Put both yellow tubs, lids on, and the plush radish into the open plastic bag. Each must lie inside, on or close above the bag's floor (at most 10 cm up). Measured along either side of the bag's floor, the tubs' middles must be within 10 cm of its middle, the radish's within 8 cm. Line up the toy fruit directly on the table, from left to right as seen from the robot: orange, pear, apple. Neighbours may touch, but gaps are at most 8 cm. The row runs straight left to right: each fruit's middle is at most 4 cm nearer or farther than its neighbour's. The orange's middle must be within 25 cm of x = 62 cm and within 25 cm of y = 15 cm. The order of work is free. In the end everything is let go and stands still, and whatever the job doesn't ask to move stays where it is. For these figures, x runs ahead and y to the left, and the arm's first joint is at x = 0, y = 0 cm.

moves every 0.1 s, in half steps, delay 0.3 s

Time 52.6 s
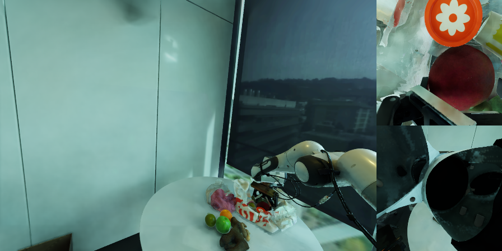C508 R636665481500600500438500578088e625547373

R501496493
R501496493
R501496493
R501496493
R501496493
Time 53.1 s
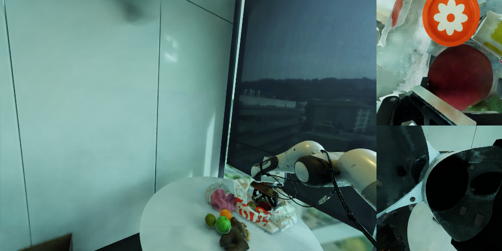C508 R636665481500600500439500579088e625547373

R499496494
R499498494
R499498494
R499500494
hold
hold
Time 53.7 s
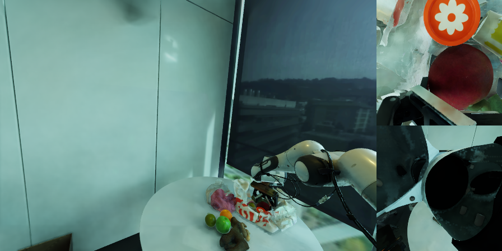C508 R637664481500600500439500579088e625547373

hold
hold
hold
R501474502
R501450502
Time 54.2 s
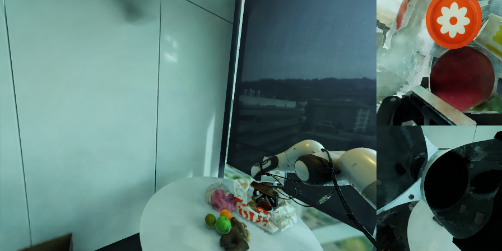C508 R636664480500600500439501579088e625545372

R495406498
R489370492498498501500
R441382471498480501500
R398408451497462499500
R356452433497444499500
R337484423497432499500
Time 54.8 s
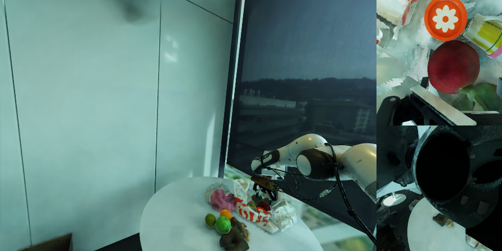C508 R634649481500600501437500578088e623538370

R335500424500426500500
R343506431503424501500
R351504436504424503500
R355500443504424503500
R363504450505428504500
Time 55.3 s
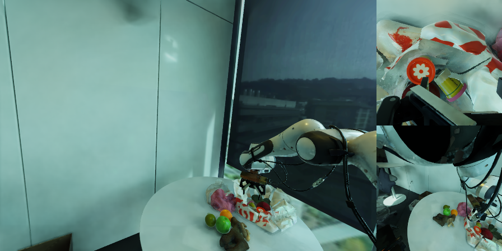C508 R603643469501600497413502549088e614525363

R369510456506430503500
R393526467506442503500
R417542477506454503500
R451548495506470503500
R478552510506480503500
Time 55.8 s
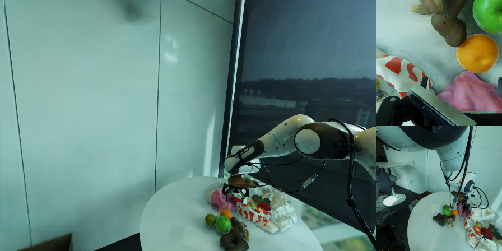C508 R574645456501600497400502507088e607521359

R496542523505488504500
R502530529505492504500
R501520531506494503500
R500512534506496503500
R500512534506496503500
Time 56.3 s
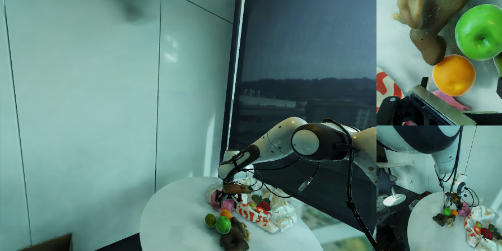C508 R567651451502600497400502496088e603521359

R501512531506496503500
R502512529504496503500
R501510522
R500508516
R498504508
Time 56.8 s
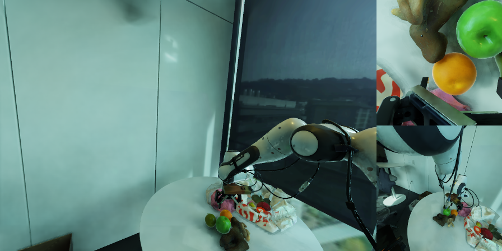C508 R567651453501600499400501494088e603523359

R496500502
R496498497
R497496495
R497496495
R499496494
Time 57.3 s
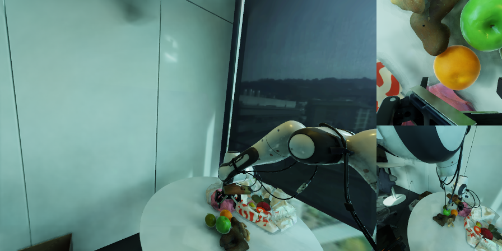C508 R567653456501600500400501493088e604525361

R499496494
R499496494
R499496494
R499496494
R500496496
R502496495
R502496495
R503496496
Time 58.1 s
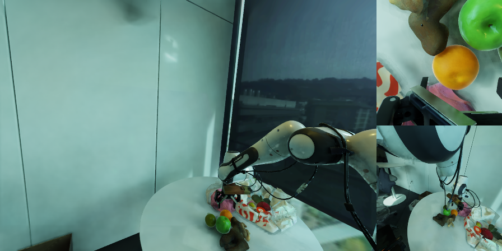C508 R567653455500600500400500494088e603525361

R503496496
R503498496
R502498495
R503500494
R503500496
R503500496
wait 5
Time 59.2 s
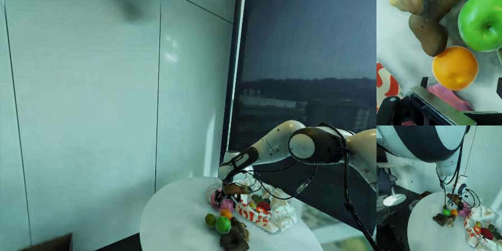C508 R567652455501600499400500494088e603525361

hold
R501514502
R502530504
R502546504
R499562507
R498568513
R493570517
R492560523506500503500
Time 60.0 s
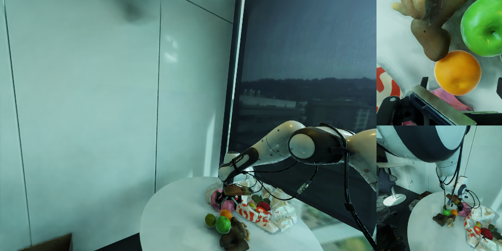C508 R568655453501600497400501494088e603525361

R489548526506500503500
R489536529506500503500
R489526529506500503500
R489522529506500503500
R489522529506500503500
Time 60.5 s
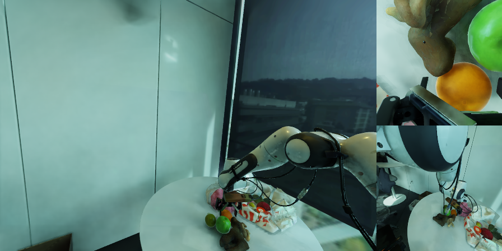C508 R569663451502600496400501494088e603529363

R489520529506500503500
R489520529506500503500
R489520529506500503500
R490520528506500503500
R492520523505500502460
R494514515504500503460
R496508509503500501460
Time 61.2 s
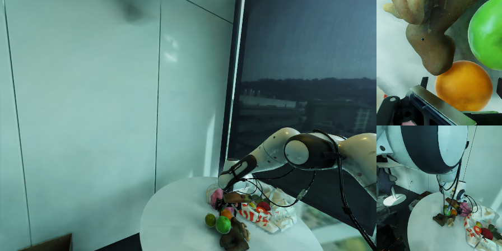C508 R568664453501600498400501494088e603530363

R497500504500500500460
R500502500500500500460
R501502497500500500460
R500502496500500500460
R500502496
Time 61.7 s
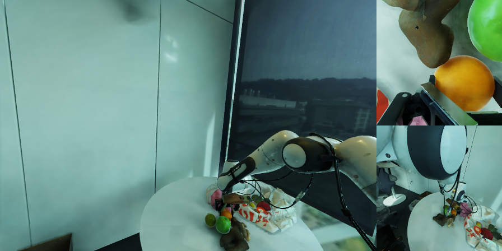C508 R567666456500600500400500494071e602533364

R500502496
R501502497
R501502497
R501474497
R501446497
R500402496
R502360495
R504346486
R507350476495500498490
R510392469492500498490
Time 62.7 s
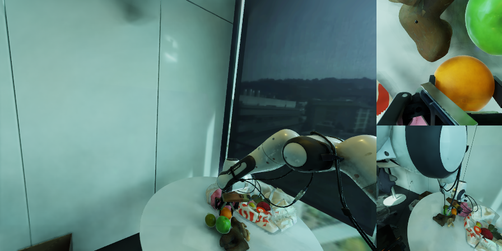C508 R566660458499600502400500494071e603530363

R513434465492500498490
R513466465492502498490
R512482468493502499490
R510484472493502499490
R510480476
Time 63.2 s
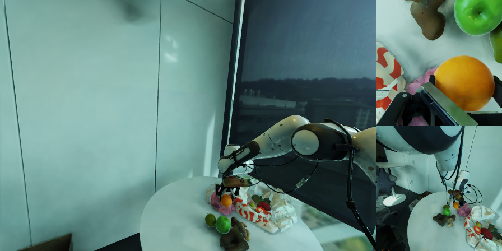C508 R566643459500600503400500493071e604521359

R507476480
R506478485
R501484490
R502494495
hold
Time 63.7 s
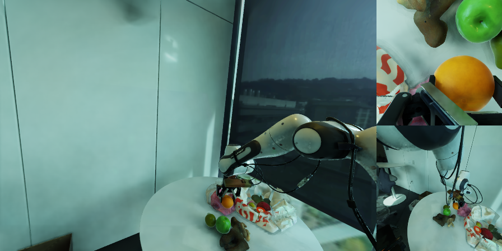C508 R567642456500600500400500494071e605520358

R498508501
R497506504
R497504506
R498504508
R498504508
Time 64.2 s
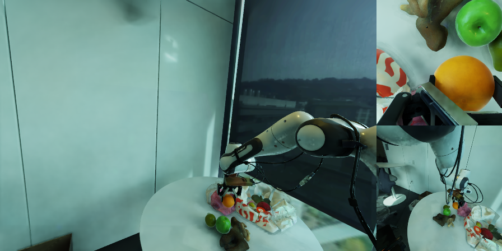C508 R568641454500600499400500494071e605518357

R498504508
R498504508
R498504508
R498504508
R498504508
R498504508
R498502505
R500502504
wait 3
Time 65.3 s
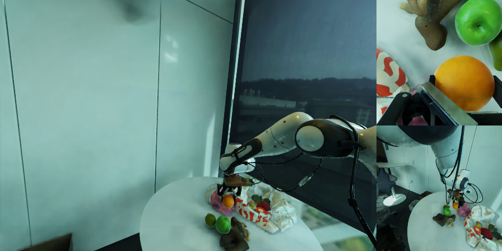C508 R567641455500600499400500494071e605518357

hold
R479494486
R456492474
R415492449
R383494425
R361496405
R355498393
R357496389
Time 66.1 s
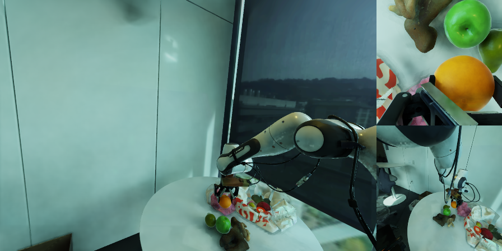C508 R558641451499600499400499494071e602519356

R365494391503500494490
R370502396503500494490
R374512398504502495490
R397550415504502495490
R417586436504502495490
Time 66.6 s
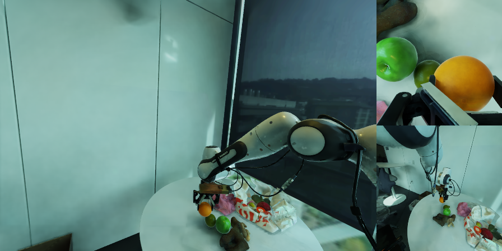C508 R526642432498600498400498493071e590519351

R457608467504502495490
R485616493
R500592509
R504568516
R501538515
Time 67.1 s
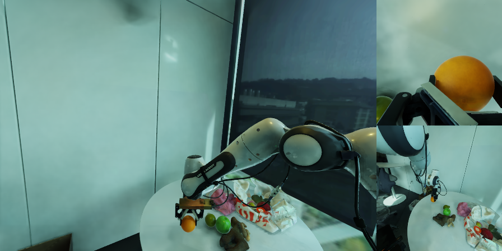C508 R509655418499600498400498493071e581524348

R501520513
R501510511
R502506508
R504506507
R504506507
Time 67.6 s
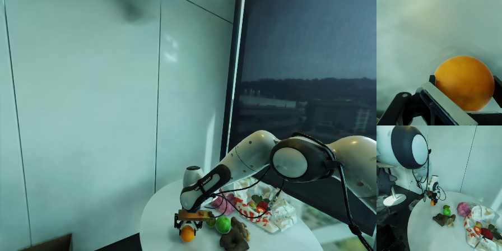C508 R510665419499600498400498494071e579532351

R505504504
R505504504
R505502504504500495517
R505502504504500495517
R505502504503500496517
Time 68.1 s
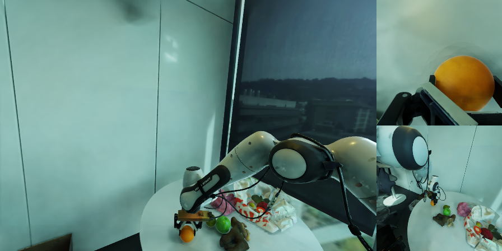C508 R509665420498600498400498494071e579532351

R504502503503500496511
hold
hold
hold
hold
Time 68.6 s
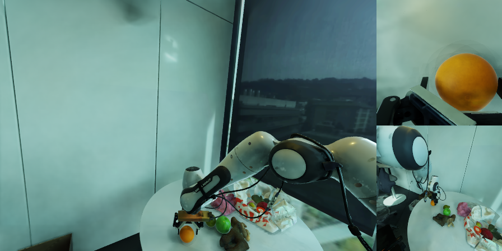C508 R510666420500600500400500494088e579532351

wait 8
R499478498
R499458498
R505420502498498501493
R513386499497498499493
R554388523497484499500
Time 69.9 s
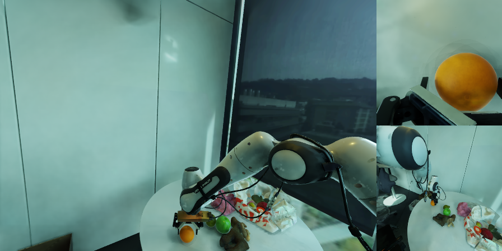C508 R510665421500600501400500494088e579531350

R590402544495470498500
R625438561495458498500
R643466570493452499500
R635488563493452499500
R618498554494454501500
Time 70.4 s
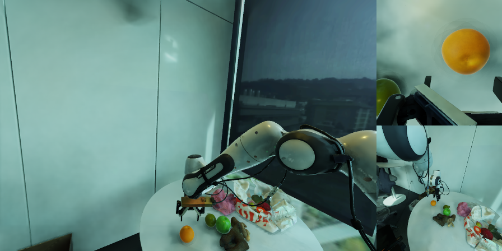C508 R516649430501600502401501485081e584525351

R589504538494460501500
R567512527496466500500
R541520512496476500500
R523526504496482502500
R506520499496488502500
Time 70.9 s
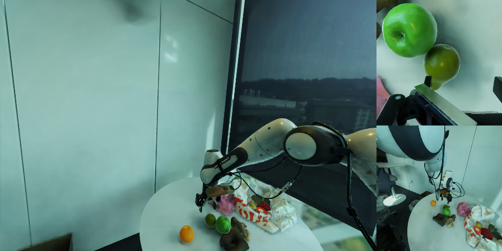C508 R540649445501600501407501463081e594524356

R497510499497490504500
R494502501499492503500
R494498501500492504500
R496498500500492504500
R496498500500492504500
